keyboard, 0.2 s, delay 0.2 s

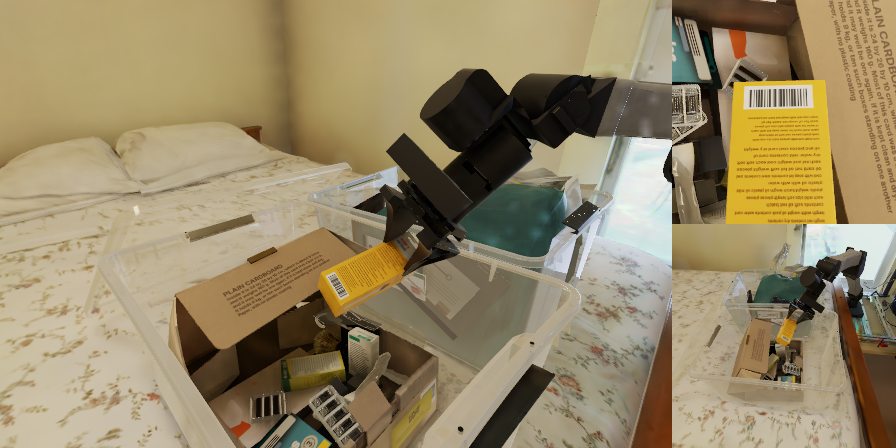R 82 242 424, -68 73 2, -50 -48 72, 40. Camera 445, -1 41 91, 100 1 0

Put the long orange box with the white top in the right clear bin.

> d32 r19 w24 k6 e11 j2 x10
